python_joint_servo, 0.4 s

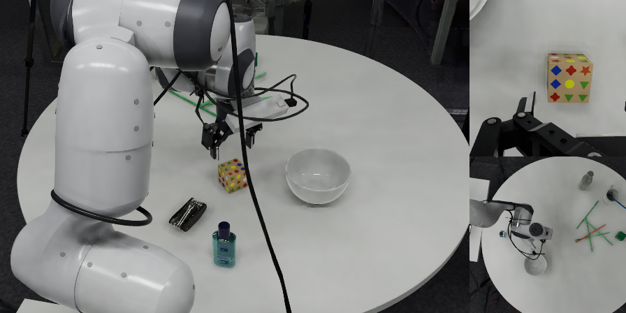R joints -14 18 8 -124 -2 142 -48, 562 -60 102, 0 -1 -100, -68 73 0, 88. Camera -400 -254 910, 75 15 -64, 19 -98 0
arm.servo_j([-0.239, 0.315, 0.134, -2.163, -0.029, 2.470, -0.837])
arm.gripper.move(0.088)

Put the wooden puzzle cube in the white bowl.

arm.servo_j([-0.238, 0.325, 0.133, -2.150, -0.027, 2.464, -0.838])
